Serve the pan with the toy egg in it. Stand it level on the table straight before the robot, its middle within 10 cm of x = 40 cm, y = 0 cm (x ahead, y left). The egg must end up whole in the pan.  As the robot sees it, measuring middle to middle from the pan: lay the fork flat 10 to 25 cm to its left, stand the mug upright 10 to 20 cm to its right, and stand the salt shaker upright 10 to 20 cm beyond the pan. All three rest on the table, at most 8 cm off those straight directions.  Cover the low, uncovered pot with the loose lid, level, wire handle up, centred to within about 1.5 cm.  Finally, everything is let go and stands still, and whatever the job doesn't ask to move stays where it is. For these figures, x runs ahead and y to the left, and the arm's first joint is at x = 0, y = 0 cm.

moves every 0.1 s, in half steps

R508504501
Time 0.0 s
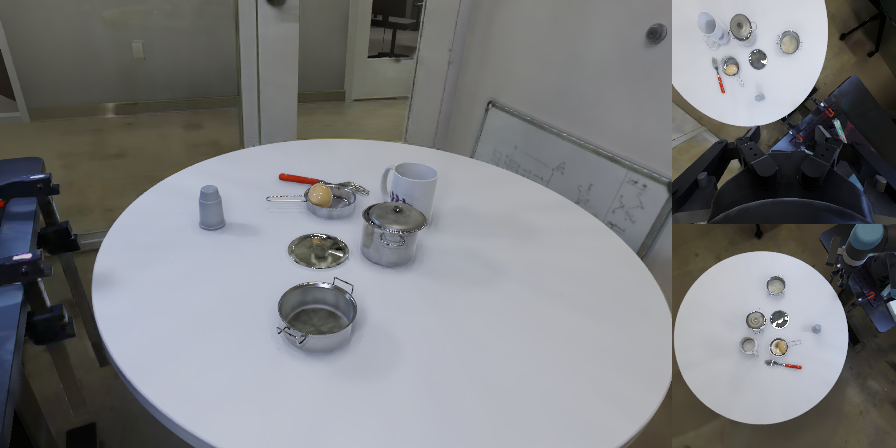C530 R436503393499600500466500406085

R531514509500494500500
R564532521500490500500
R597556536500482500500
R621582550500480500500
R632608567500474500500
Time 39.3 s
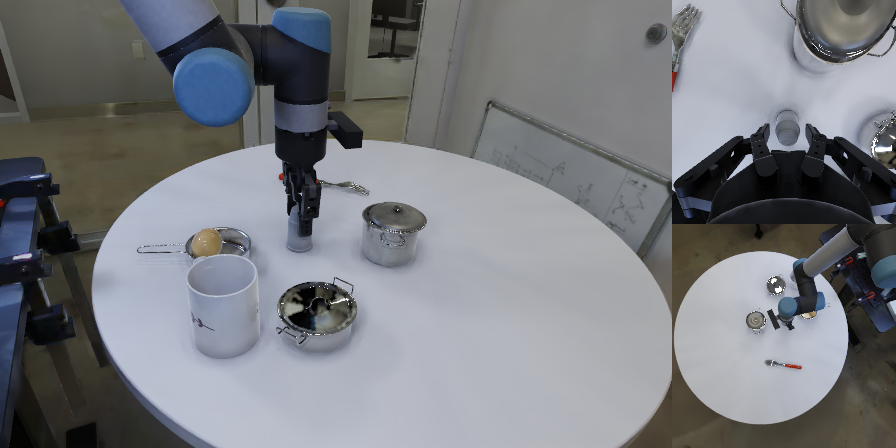C530 R489596415500600500533500406062

R500462500500500500516
R500430502
R503412514500516500479
R504418526500532498479
R506430544500544498481
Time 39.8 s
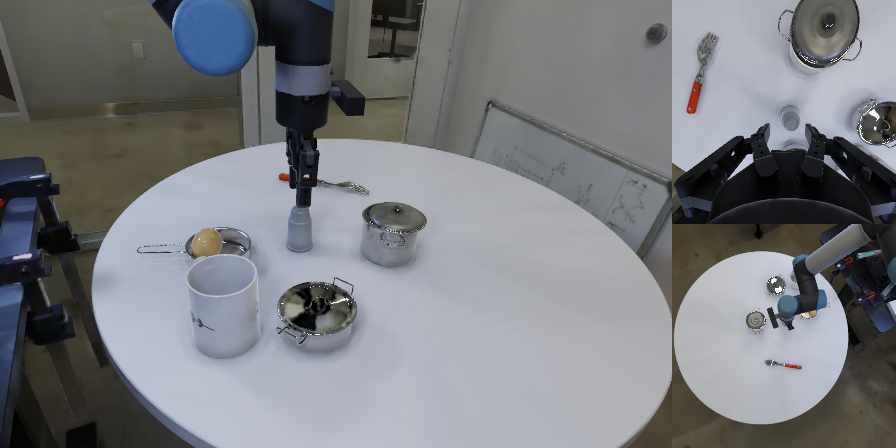C530 R489582417499600500521500402053

R504436554500544498500
R503460540500528500500
R501478518500512498500
R502494502
R502494502
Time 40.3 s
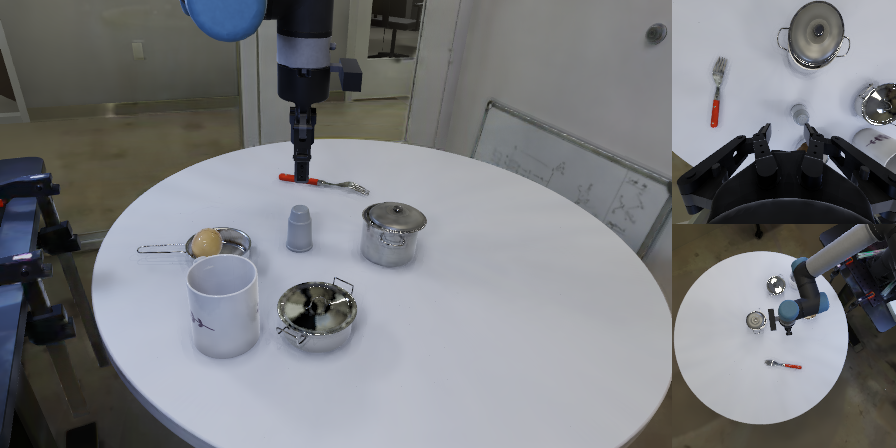C530 R489577423500600500506500400051

R502494502
R500494502
R500496502
hold
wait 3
R505504512500502500500
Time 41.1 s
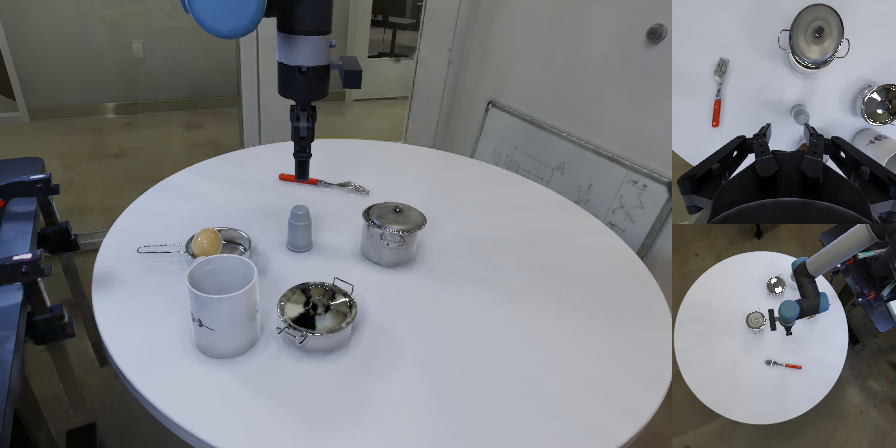C530 R489576423500600500506500400051

R512518545500508500500
R522538593500516500500
R521560637500524502500
R516576663500528502500
R503586674500528502500
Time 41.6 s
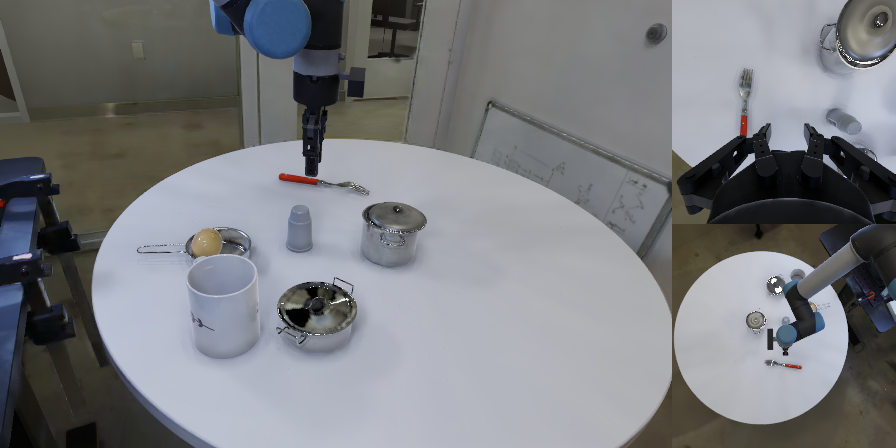C530 R493586448500600500490500400051

R492586665500526500500
R483576638500522500500
R485554590500516500500
R491528541500508502500
R497512510
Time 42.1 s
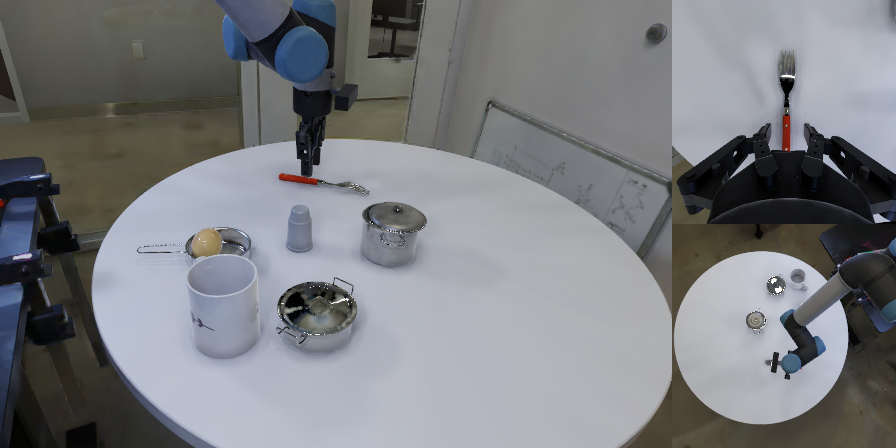C530 R491597471500600500477501403051

R498506500
R500508500
R500508498
R500506498
hold
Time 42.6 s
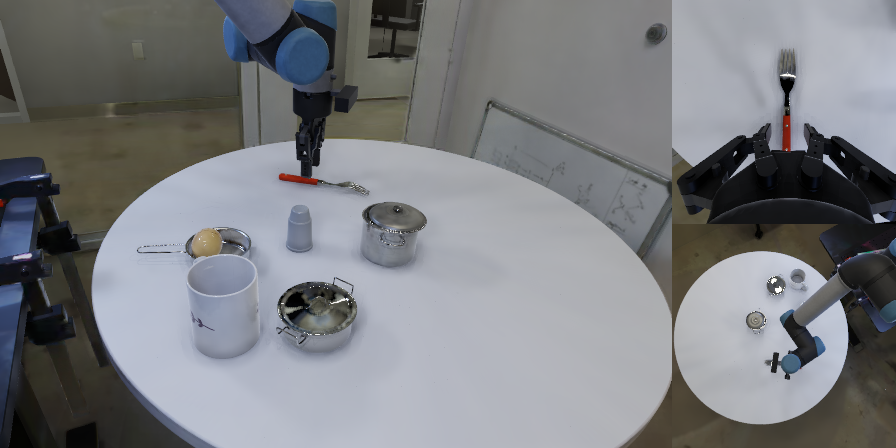C530 R491598472500600500477500403051

hold
R500512500
R502524500500502500500
R502528500
R502522500
R502516498
